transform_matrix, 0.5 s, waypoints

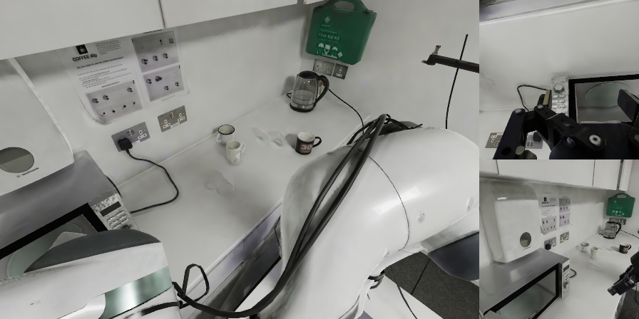R 276 422 306, 48 -10 -87, 14 99 -3, 87. Camera -16 332 770, 54 -51 -67, -70 -72 -1
matrix: -0.867 0.137 0.478 0.276 0.104 0.990 -0.096 0.422 -0.487 -0.033 -0.873 0.306; gripper: 0.087

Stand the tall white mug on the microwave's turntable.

matrix: -0.806 0.269 0.527 0.280 0.221 0.963 -0.154 0.374 -0.549 -0.008 -0.836 0.311
